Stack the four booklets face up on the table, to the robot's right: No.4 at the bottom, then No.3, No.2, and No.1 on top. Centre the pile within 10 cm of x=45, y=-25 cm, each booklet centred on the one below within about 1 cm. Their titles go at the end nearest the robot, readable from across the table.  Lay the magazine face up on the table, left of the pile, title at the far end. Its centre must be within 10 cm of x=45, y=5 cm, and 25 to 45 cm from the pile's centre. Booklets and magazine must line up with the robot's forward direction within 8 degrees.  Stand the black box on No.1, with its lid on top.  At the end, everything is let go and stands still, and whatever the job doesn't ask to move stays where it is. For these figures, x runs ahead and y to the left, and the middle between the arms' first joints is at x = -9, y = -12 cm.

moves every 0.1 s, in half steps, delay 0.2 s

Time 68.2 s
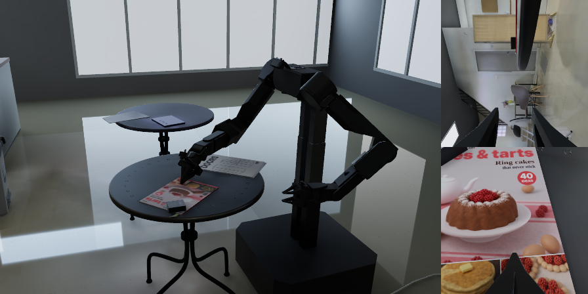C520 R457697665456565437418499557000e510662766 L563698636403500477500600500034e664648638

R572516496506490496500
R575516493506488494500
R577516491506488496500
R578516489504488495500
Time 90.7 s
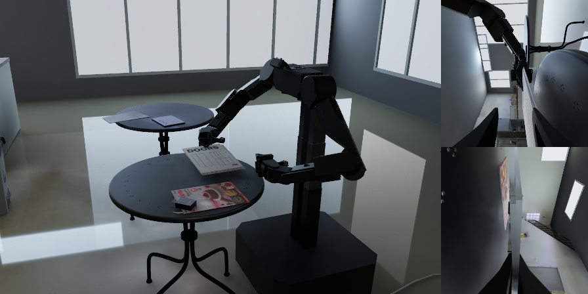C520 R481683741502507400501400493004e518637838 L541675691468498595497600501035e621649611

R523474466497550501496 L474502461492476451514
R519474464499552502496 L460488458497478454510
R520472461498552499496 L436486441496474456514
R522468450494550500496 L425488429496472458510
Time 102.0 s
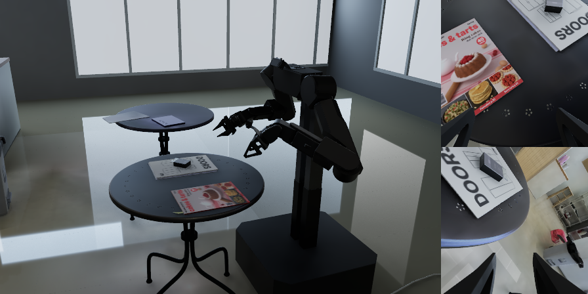C520 R492674776418534453445428543039e593652844 L527660665432571519527501596084e620649612

hold
hold
hold
hold
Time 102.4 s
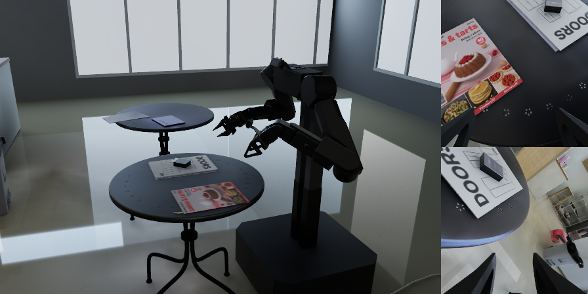C520 R492674776418534453445428543039e593652844 L528660665432571519528500596084e620649612

hold
hold
hold
hold
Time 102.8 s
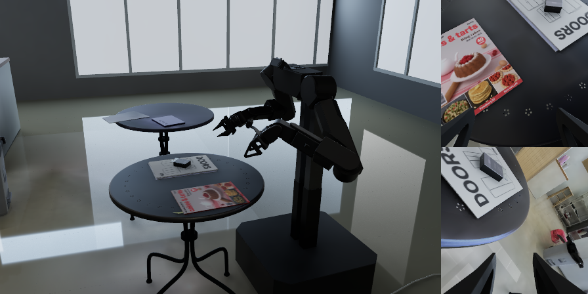C520 R492674776418534453445428543039e593652844 L528660665432571519528500596084e620649612

hold
hold
hold
hold
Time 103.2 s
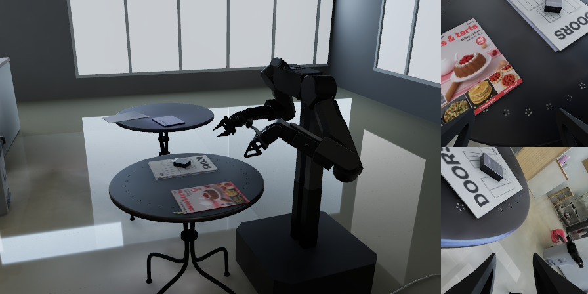C520 R492674776418534453445428543039e593652844 L528660665432571519528500596084e620649612

done
